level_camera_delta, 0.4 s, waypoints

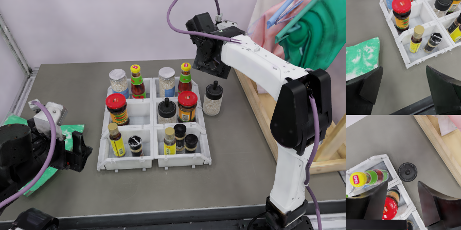R 134 552 658, 29 66 69, 91 5 -42, 60. L -253 563 377, 29 41 86, 95 0 -32, 81. Camera 765, 0 76 65, 100 0 0

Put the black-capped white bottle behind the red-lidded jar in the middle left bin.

R512528504490507498502 L500500500500500499501
